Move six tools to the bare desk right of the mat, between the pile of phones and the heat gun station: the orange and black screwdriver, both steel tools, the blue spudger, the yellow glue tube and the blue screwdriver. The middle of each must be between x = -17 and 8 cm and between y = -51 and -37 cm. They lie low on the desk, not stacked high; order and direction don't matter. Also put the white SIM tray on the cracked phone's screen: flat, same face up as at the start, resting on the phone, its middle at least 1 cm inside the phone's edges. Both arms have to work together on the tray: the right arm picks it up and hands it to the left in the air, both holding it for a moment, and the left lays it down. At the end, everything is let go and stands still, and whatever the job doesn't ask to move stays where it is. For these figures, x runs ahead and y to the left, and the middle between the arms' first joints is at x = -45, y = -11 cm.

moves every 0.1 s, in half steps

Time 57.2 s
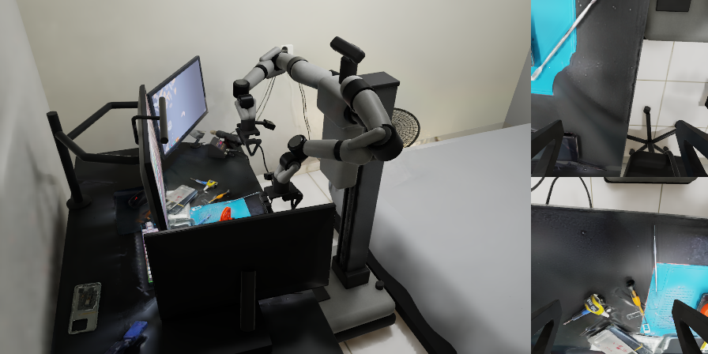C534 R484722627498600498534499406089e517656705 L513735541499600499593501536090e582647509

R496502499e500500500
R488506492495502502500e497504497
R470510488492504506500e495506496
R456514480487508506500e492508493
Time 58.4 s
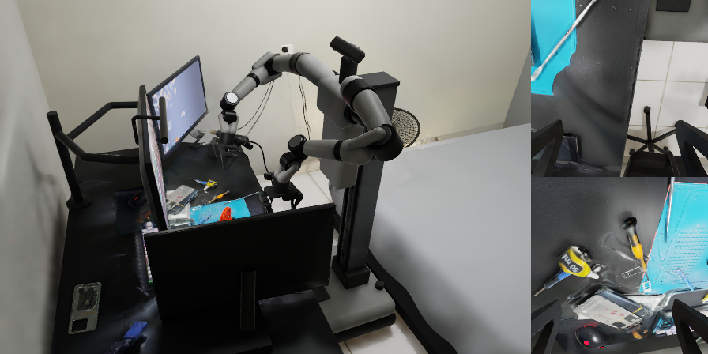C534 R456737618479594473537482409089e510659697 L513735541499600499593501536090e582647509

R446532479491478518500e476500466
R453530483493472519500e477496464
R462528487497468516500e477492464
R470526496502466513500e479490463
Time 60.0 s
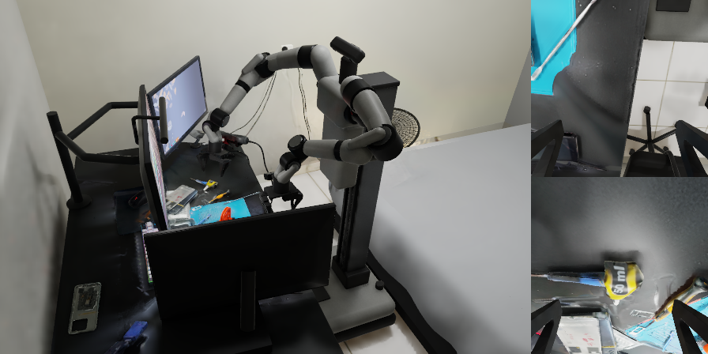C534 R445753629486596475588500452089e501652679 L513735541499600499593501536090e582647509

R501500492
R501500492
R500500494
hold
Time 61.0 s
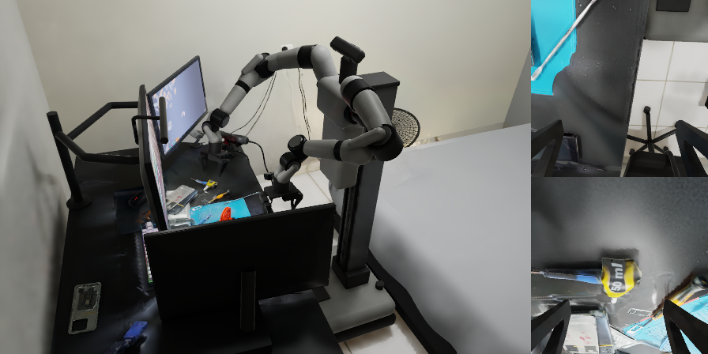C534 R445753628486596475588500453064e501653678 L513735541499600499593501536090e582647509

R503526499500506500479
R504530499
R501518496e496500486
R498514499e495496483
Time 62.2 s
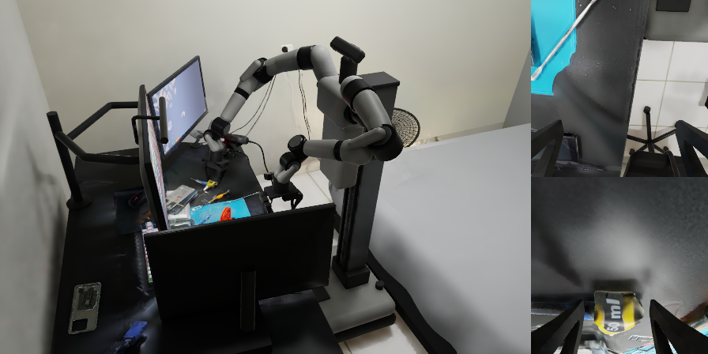C534 R446763628487596474588499452052e499656674 L513735541499600499593501536090e582647509

R498510499
R493504495
R495506496
R496508499
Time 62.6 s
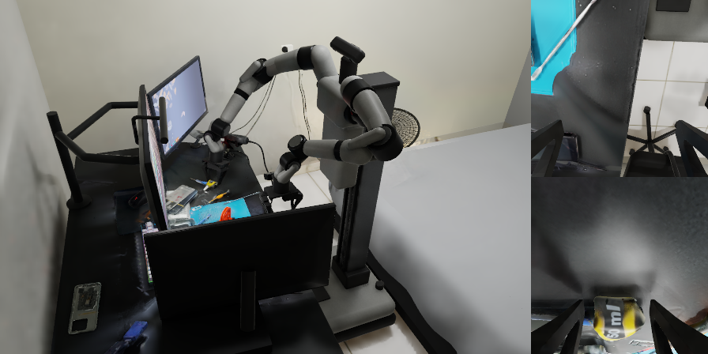C534 R446764629487596475588499452052e499657673 L513735541499600499593501536090e582647509

R496508499
R498510499
R498510499
R499508497
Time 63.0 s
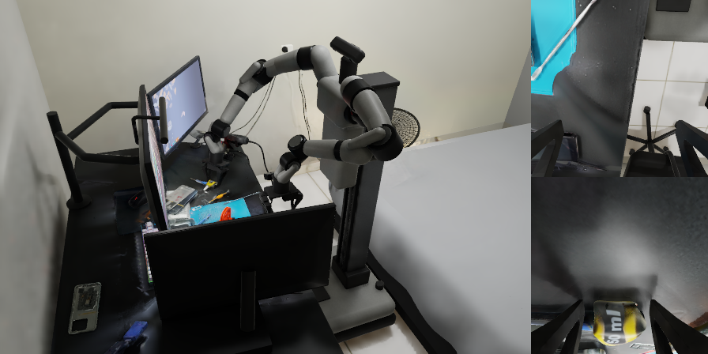C534 R446765628487596475587499451052e498657672 L513735541499600499593501536090e582647509

R498510499e498500489
R496510501e496498486
R500500500500500500500
R500500500
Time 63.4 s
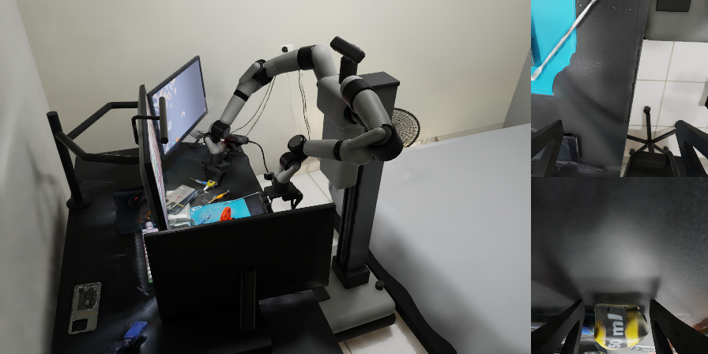C534 R445766629487596475588499452052e498657671 L513735541499600499593501536090e582647509

hold
hold
hold
hold
hold
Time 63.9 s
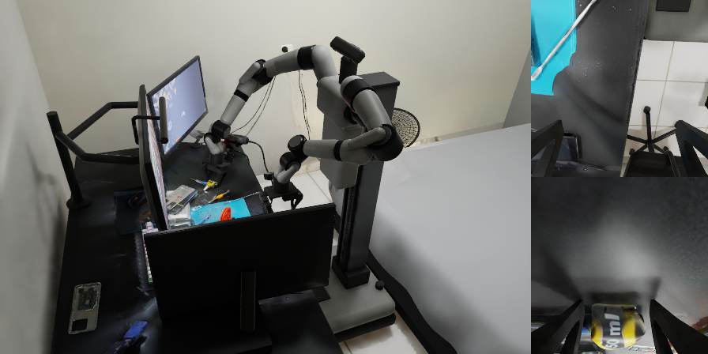C534 R446766628487596474588499452052e498657671 L513735541499600499593501536090e582647509

hold
hold
R497504501
R499508502500502500500
R499506502500502500460
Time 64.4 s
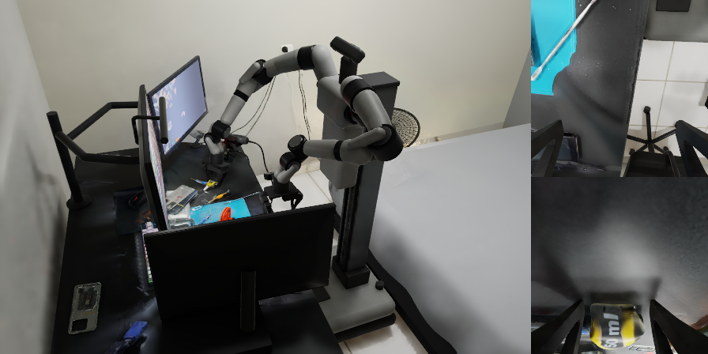C534 R446766628487596474588499452046e498657671 L513735541499600499593501536090e582647509

R497504501501502503460
R500504500500502500461
R502504501500502500462
R502504501501500498463
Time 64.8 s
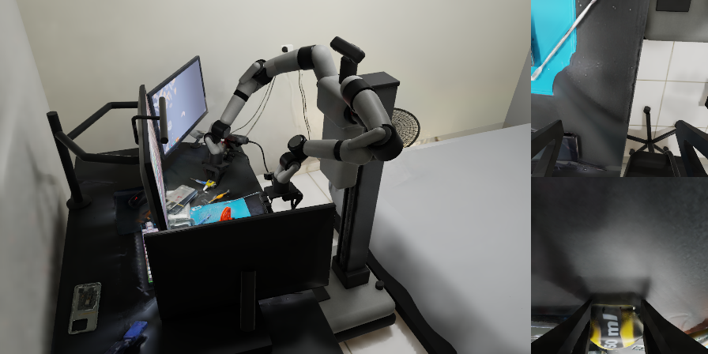C534 R445766628485596475587500451037e498657671 L513735541499600499593501536090e582647509

R502504501500500500463
R504492499
R502480501
R500470500
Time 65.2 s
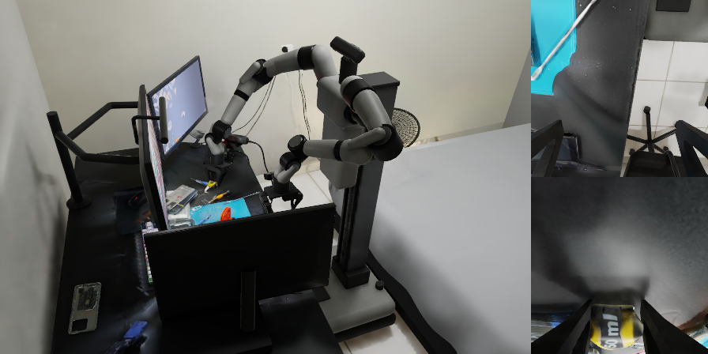C534 R447765627487595474588499452037e498656671 L513735541499600499593501536090e582647509

R491462507
R493462508
R498466506
R499472504
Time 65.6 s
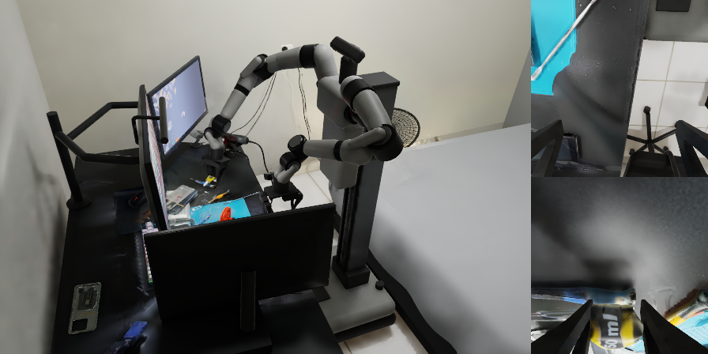C534 R446759627486595474587499451037e499652673 L513735541499600499593501536090e582647509

R496482505
R498492506
R501498504
R501498504
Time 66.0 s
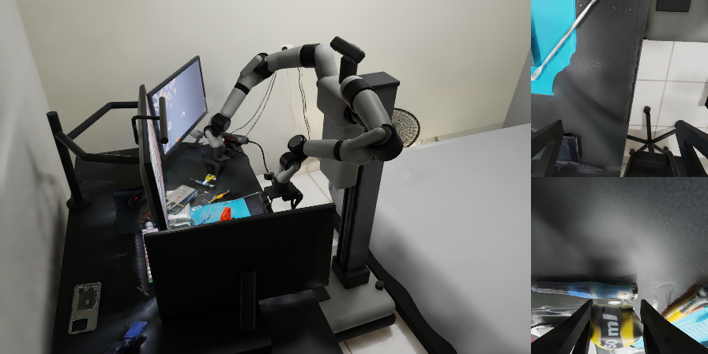C534 R446757627486596474587500451037e499651673 L513735541499600499593501536090e582647509

R499496502
R499496502
hold
hold
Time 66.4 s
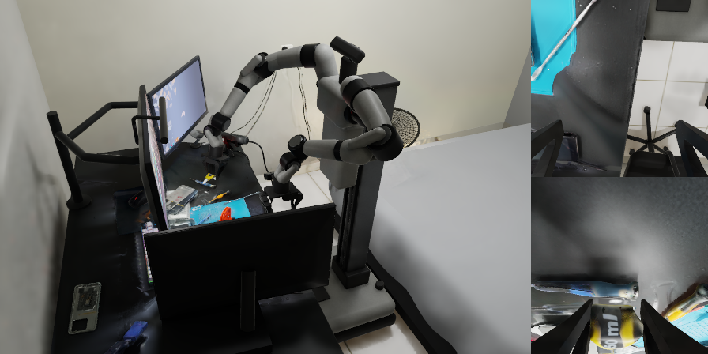C534 R445757627485596474587500451037e499651673 L513735541499600499593501536090e582647509

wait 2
R496502511501510498490
R492502523500522500490
R485504531499526502490
R491502520500516500490
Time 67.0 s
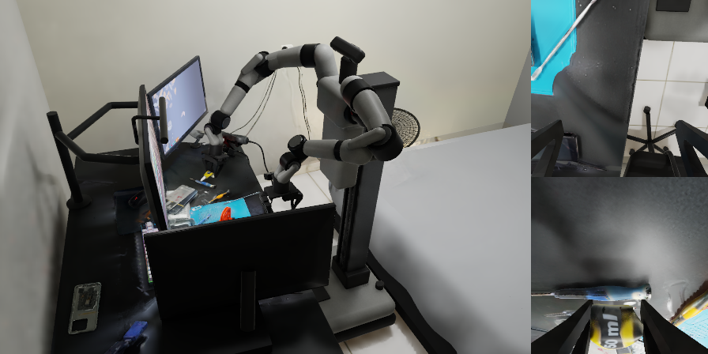C534 R444757631483596476580499441037e500650675 L513735541499600499593501536090e582647509

R495506520500516500490
R490504522500522500490
R487506531500526500490
R491506520502516501490
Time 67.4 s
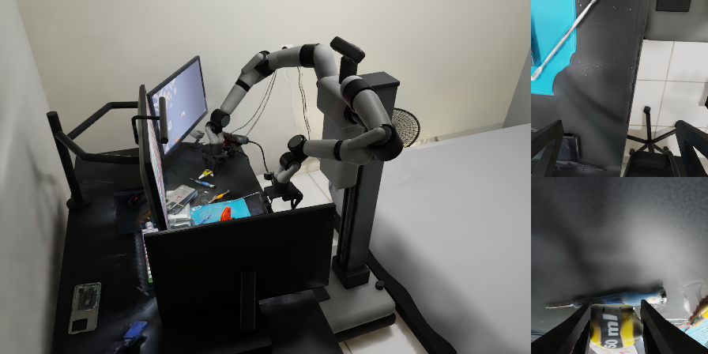C534 R443757635481596478572499430037e501650677 L513735541499600499593501536090e582647509

R493506521502516501490
R489504524499524502490
R489504532499528502490
R492504523502516501490
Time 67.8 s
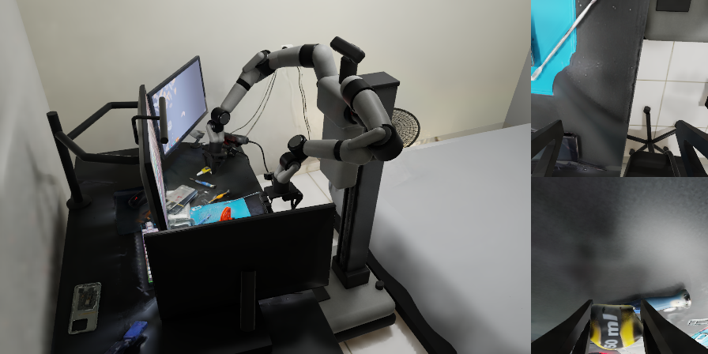C534 R442758641477596482560499420037e502650679 L513735541499600499593501536090e582647509

R492504516500514500490
R488504521499522502490e505510515
R488506528499526502490
R496508528503516499490
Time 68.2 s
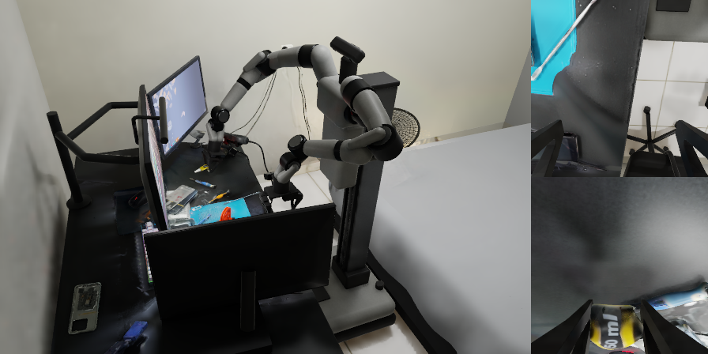C534 R440758644475596485549499413037e503651682 L513735541499600499593501536090e582647509

R496508524503516499490
R489504524500524500490
R486504529499526502490
R489504526501516503490
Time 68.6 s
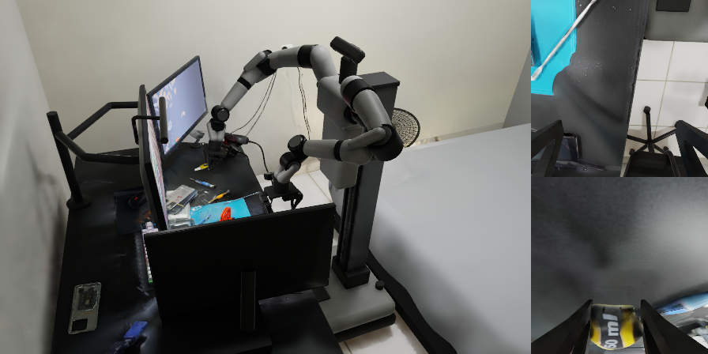C534 R440759647475596488538498408037e503651683 L513735541499600499593501536090e582647509

R487504525501518503490
R485502524501524503490
R485504531501526503490
R487504525501516503490
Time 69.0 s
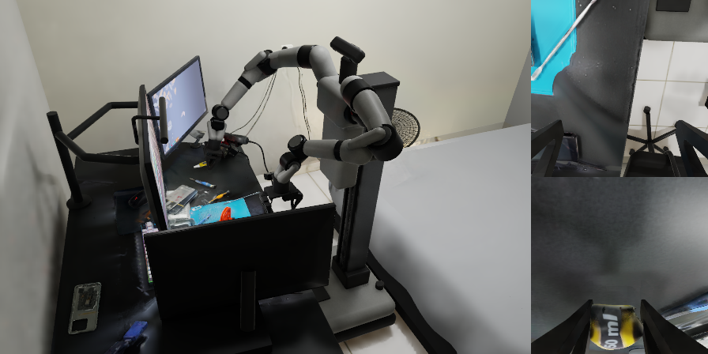C534 R438759652473596492524499403037e504652684 L513735541499600499593501536090e582647509

R487504525501518503490
R484504526499524502490
R484504533501528503490
R488504528503518503490
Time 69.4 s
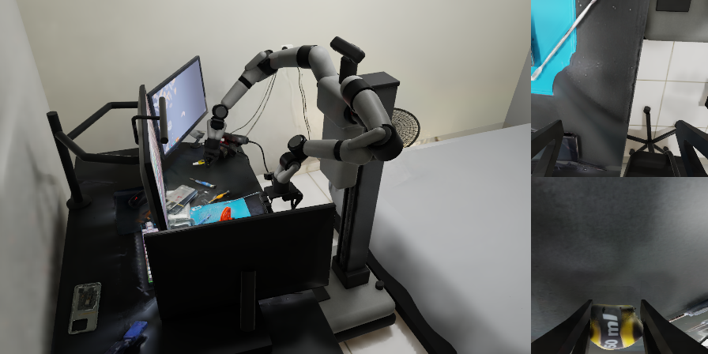C534 R436760657472596496510499400037e505652685 L513735541499600499593501536090e582647509

R493514513502506501490
R494524504
R497530503
R498526493
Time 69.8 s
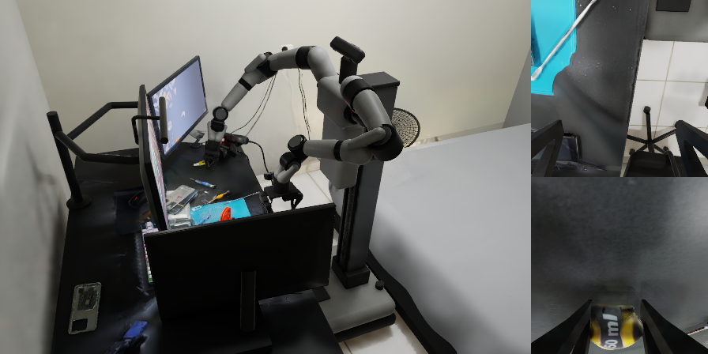C534 R436763660473596499507501400037e504654685 L513735541499600499593501536090e582647509

R494516494
R490508499
R492506499
R492504497499500504514
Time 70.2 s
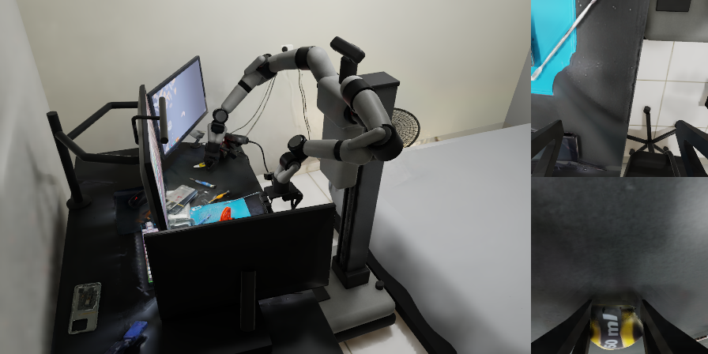C534 R436765659473596499507501400037e504656684 L513735541499600499593501536090e582647509

R493502495499500504511
R493502495499500502509
R494502500
R495502496
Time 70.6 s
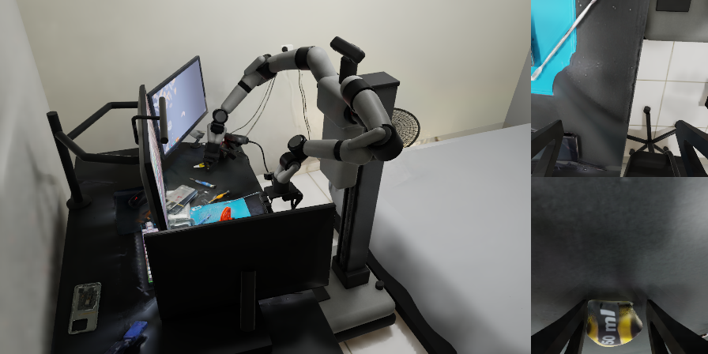C534 R436765659472596499506500400047e504656684 L513735541499600499593501536090e582647509

hold
R498488499
R497476501
R498468499
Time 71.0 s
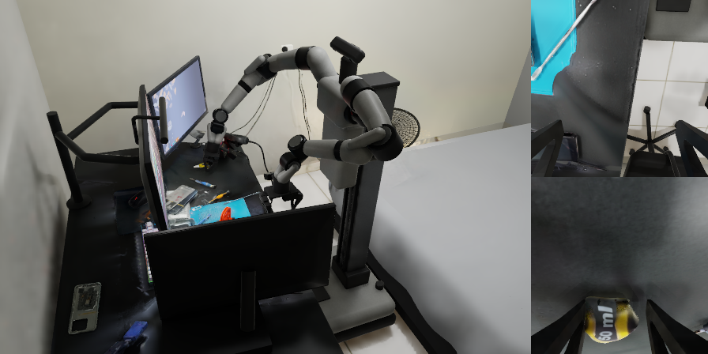C534 R435764658471596497507500400047e504655684 L513735541499600499593501536090e582647509

R499464504
R502472507
R504476506501500498485
R504472506501500498485
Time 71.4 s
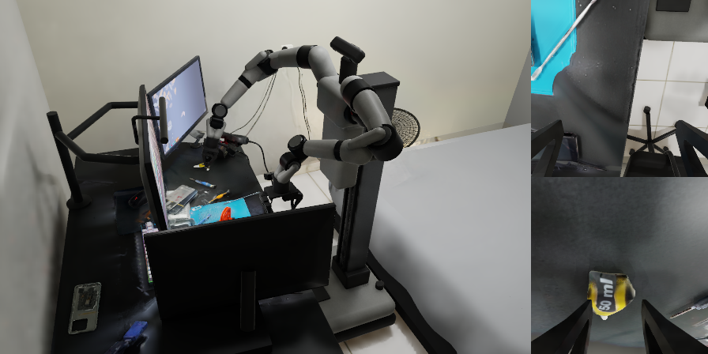C534 R435758658471596496508499400035e505652686 L513735541499600499593501536090e582647509

R503480503503500499493
R502492505
R505500504
R505502504
R505500504
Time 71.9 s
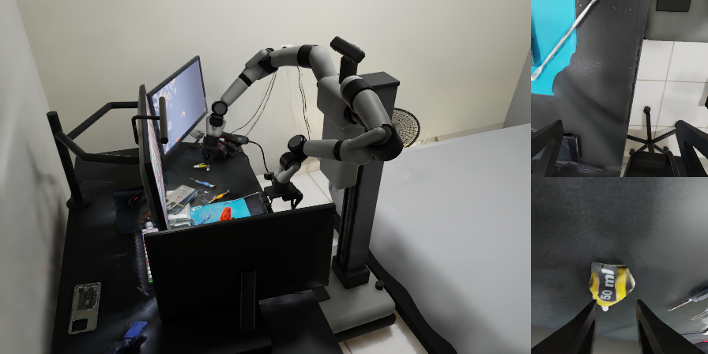C534 R435756658471596497508499400031e505650686 L513735541499600499593501536090e582647509

R505500504
R504500501
hold
hold
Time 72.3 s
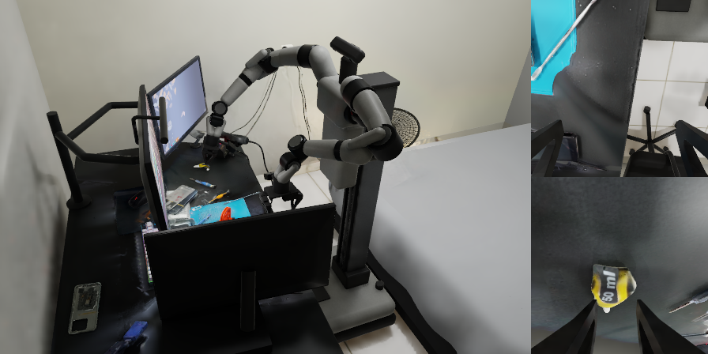C534 R435756658472596498508500400031e505650686 L513735541499600499593501536090e582647509

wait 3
R496502492499504502500e500502500
R482502468497512508500e494510494
R465504437493524513500e486520485
R461506412493536513500e481530476
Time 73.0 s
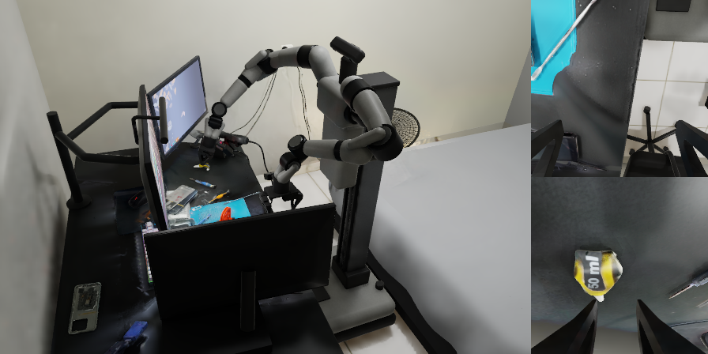C534 R430756653466594502493499400031e504652685 L513735541499600499593501536090e582647509

R477512397493544508500e478536471
R495516401494548500500e479538469
R514518418495550490500e481538470
R528518433497548484500e484534473
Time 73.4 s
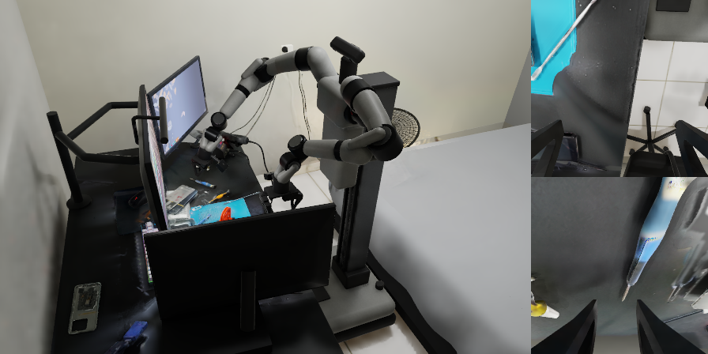C534 R430758635470595511459498409031e500658679 L513735541499600499593501536090e582647509

R534516446497538484500e488528479
R525512464498522489500e494520487
R512506485499510496500e498510495
hold
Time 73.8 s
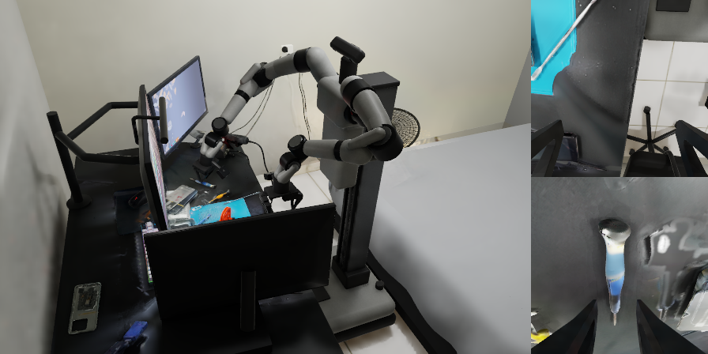C534 R434759628478597514448500415031e499662676 L513735541499600499593501536090e582647509

hold
hold
hold
hold
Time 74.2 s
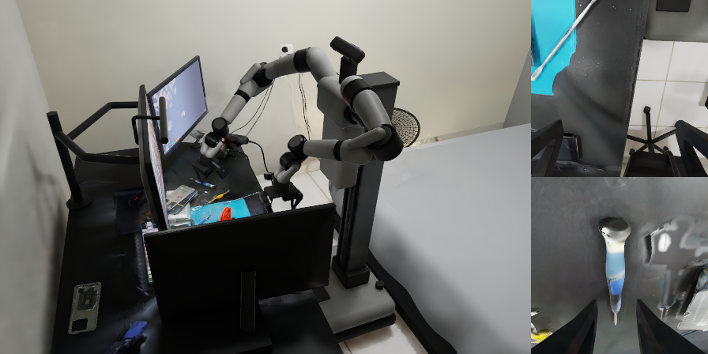C534 R434759629478597514447500415031e499662676 L513735541499600499593501536090e582647509

hold
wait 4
R507500498
R515498495
R512506496
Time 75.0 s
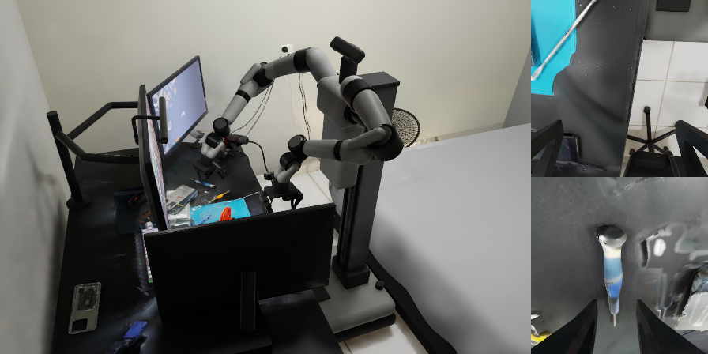C534 R435759628478597513446499416031e499662677 L513735541499600499593501536090e582647509

R506516502
R499518504
R499520504
R499516497
